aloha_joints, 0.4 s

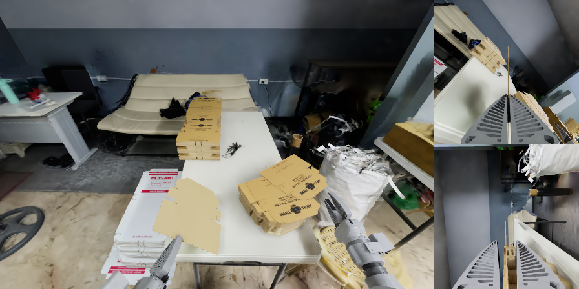R joints -77 -10 26 -83 98 -27 29, 496 -434 121, 100 -1 0, 0 0 -100, 35. L joints 94 60 44 -116 -74 -56 -12, 318 147 157, 92 -37 -10, -18 -64 75, 1. Base. Camera 52 25 716, 81 0 -59, 0 -100 0
[1.637, 1.039, 0.764, -2.017, -1.299, -0.972, -0.205, 0.01, -1.343, -0.171, 0.462, -1.454, 1.709, -0.470, 0.514, 0.29, 0.000, 0.000, 0.000]

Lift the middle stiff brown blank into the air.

[1.567, 0.905, 0.786, -1.907, -1.885, -0.729, -0.655, 0.00, -1.343, -0.171, 0.462, -1.453, 1.708, -0.470, 0.515, 0.30, 0.000, 0.000, 0.000]
